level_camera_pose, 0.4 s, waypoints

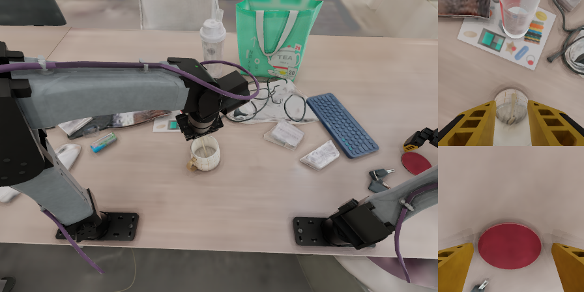R 650 544 273, 1 100 0, 69 0 -72, 92. L -57 454 323, -16 90 40, 91 -2 40, 34. Camera 566, 1 86 50, 100 -1 0
R663636318501600500569500428092 L486614331484590540591498540034

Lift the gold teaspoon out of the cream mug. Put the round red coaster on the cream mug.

R662637318501600500569500428093 L486617332482590539592501540034
